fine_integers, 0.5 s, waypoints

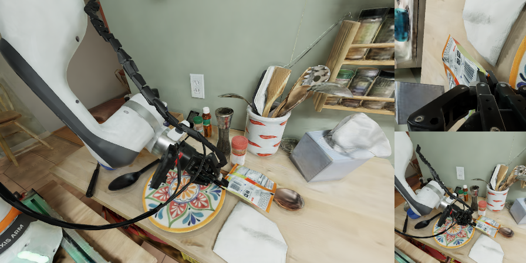R 355 -404 71, 6 -86 -50, -17 48 -86, 7. Camera 106 -493 449, 68 43 -59, 48 -87 -8
35520,-40398,7078,2846,-26770,15564,700

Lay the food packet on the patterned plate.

30808,-26985,8691,1706,-27411,15836,6
